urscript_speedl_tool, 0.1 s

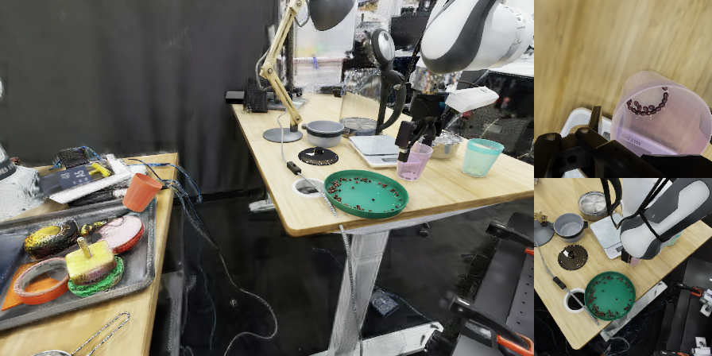R 372 286 602, 1 100 -1, -85 0 -52, 89. Camera 341, -1 49 87, 100 1 0

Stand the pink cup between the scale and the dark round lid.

speedl(in_tool([0.009, 0.007, -0.011, 0.00, 0.00, 0.00]), a=5)
rq_move(116)
